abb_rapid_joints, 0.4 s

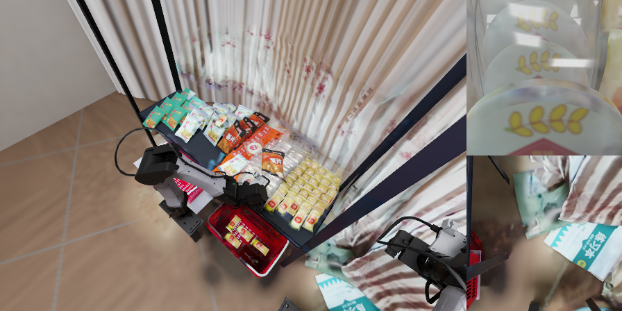R joints -13 78 98 -85 -6 -11, 275 -354 306, 45 1 -89, -1 -100 -1, 94. L joints -52 85 40 -11 -28 -42, 268 88 68, 66 -11 -74, -7 -99 9, 73. Camera -85 -67 867, 45 38 -81, 65 -76 0
T_ROB_R: MoveAbsJ [-13.3,77.5,98.4,-84.6,-5.9,-11.1], vmax, fine, tool0;
T_ROB_R: g_MoveTo 94.0;
T_ROB_L: MoveAbsJ [-52.5,85.4,40.5,-11.3,-27.7,-42.5], vmax, fine, tool0;
T_ROB_L: g_MoveTo 72.6;

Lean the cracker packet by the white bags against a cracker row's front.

T_ROB_L: MoveAbsJ [-52.2,90.4,42.5,-11.9,-28.5,-42.9], vmax, fine, tool0;
T_ROB_L: g_MoveTo 69.8;
